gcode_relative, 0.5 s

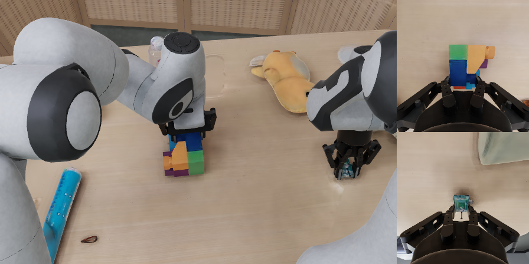R 359 -389 25, -33 1 -94, -2 -100 0, 31. L 489 -20 56, -1 -2 -100, 1 100 -2, 55. Camera -152 37 1078, 53 -7 -84, -13 -99 0

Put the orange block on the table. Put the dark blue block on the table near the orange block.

T1 G91 G1 X-0.3 Y0.1 Z0.2 A0.1 B0.0 C-0.1 S54.7
T2 G91 G1 X0.6 Y-0.1 Z0.0 A-0.1 B-0.1 C0.0 S77.6
